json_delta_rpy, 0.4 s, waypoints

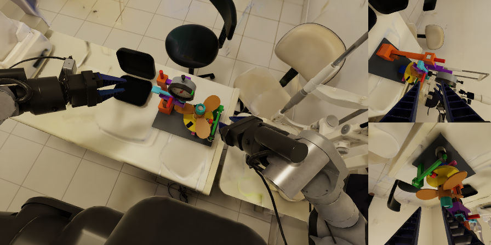R 398 -66 216, 42 38 -82, -67 74 0, 39. L 386 269 289, 67 -61 -42, 31 -28 91, 40. Camera 163 0 786, 32 10 -94, 31 -95 0

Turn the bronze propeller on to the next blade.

{"done": true}
